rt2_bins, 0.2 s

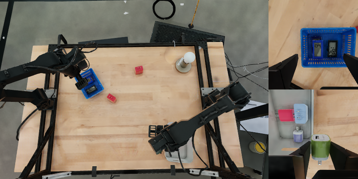R -169 -177 125, 2 -1 -100, 8 100 -1, 29. L 129 248 131, 11 -21 -97, -86 -52 1, 79. Camera -185 -17 996, 26 -1 -97, -2 -100 1

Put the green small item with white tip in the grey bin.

0 85 108 124 129 128 126 255 128 128 128 128 128 128 1
